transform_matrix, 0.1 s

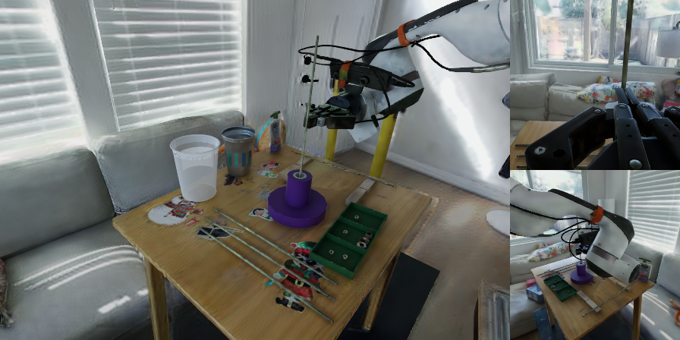R 557 -34 219, 25 97 4, 97 -25 3, 4. Camera 380 534 424, 41 -77 -48, -88 -48 2
matrix: -0.040 0.968 0.247 0.557 -0.034 -0.248 0.968 -0.034 0.999 0.031 0.043 0.219; gripper: 0.004

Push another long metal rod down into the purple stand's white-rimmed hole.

matrix: -0.011 0.965 0.261 0.559 -0.002 -0.261 0.965 -0.031 1.000 0.010 0.004 0.186; gripper: 0.000
